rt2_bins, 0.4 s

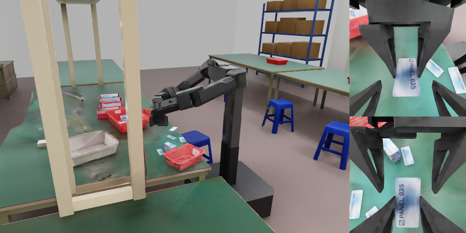R 509 48 136, 17 68 -71, 97 -26 -1, 34. L 517 76 140, -22 -74 -63, -96 28 1, 75. Camera 982 1690 807, -32 -88 -34, -94 34 0

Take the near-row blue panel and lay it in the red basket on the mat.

0 128 128 128 128 128 128 194 127 128 128 128 128 128 186
